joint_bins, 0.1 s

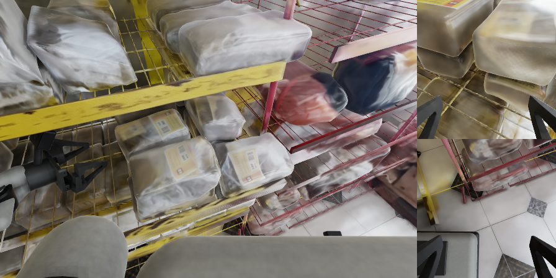R joints 59 67 5 -127 45 7 19, 236 -281 -216, 62 0 -79, 1 -100 0, 89. L joints 41 30 62 -135 33 26 -74, 387 350 102, 72 -61 -33, -65 -76 1, 87. Torso joints 644. Base. Camera 64 61 505, 69 0 -73, 0 -100 0

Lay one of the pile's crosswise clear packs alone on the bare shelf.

128 128 128 128 128 128 128 252 120 135 120 139 126 124 124 251 128 128 128 128
